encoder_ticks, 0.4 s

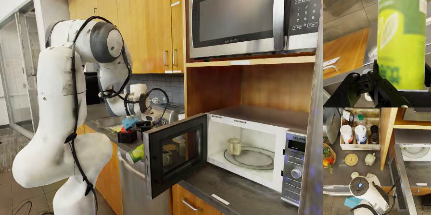R joints 81 -9 -62 -142 -18 142 65, 459 151 93, 10 -3 -99, 55 84 3, 61. Camera -231 -559 504, 74 65 -19, 65 -76 -4
2967,1951,1341,430,1843,3659,2789,61

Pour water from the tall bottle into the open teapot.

3026,2147,1223,576,2293,3408,2417,21
